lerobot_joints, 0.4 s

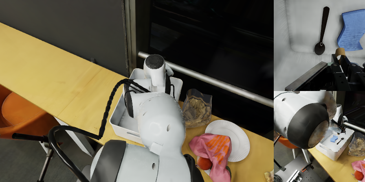R joints -4 47 18 -84 -25 147 15, 780 145 132, 29 4 -95, -17 99 -1, 13. Camera 231 -3 918, 53 24 -81, 41 -91 -1
{"j1.pos": -4.3, "j2.pos": 47.5, "j3.pos": 18.3, "j4.pos": -84.2, "j5.pos": -24.6, "j6.pos": 146.6, "j7.pos": 14.8, "grip.pos": 14}

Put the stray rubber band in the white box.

{"j1.pos": -3.1, "j2.pos": 58.2, "j3.pos": 17.9, "j4.pos": -73.2, "j5.pos": -24.7, "j6.pos": 147.0, "j7.pos": 11.6, "grip.pos": 0}
